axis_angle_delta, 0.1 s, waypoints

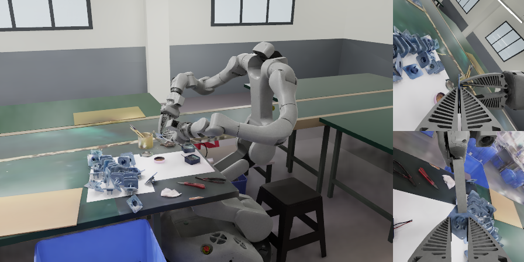R 534 -37 188, 45 58 -68, 84 -2 54, 37. L 540 1 193, 33 -87 -37, -48 -49 72, 2. Camera 965 1620 827, -32 -88 -34, -94 35 0

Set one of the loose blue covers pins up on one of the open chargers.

right position: 0.2 -0.1 0.1; rotation: -0.38 -0.84 -0.39 0.4; gripper: 3.7
left position: 0.0 0.0 0.1; rotation: -0.77 0.51 -0.38 0.1; gripper: 0.0
